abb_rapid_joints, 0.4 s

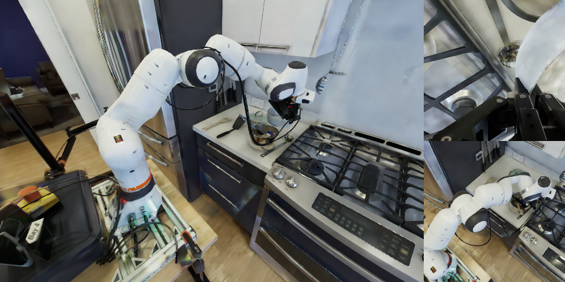R joints -5 45 -11 -76 24 140 1, 816 -170 184, 39 3 -92, 43 87 22, 7. Camera -38 -511 634, 51 63 -58, 77 -64 -2
MoveAbsJ [-5.2,44.5,-11.1,-75.7,23.9,140.5,1.2], vmax, fine, tool0;
g_MoveTo 6.9;

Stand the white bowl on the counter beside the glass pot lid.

MoveAbsJ [2.1,59.3,-15.6,-55.7,19.5,138.7,20.5], vmax, fine, tool0;
g_MoveTo 0.3;
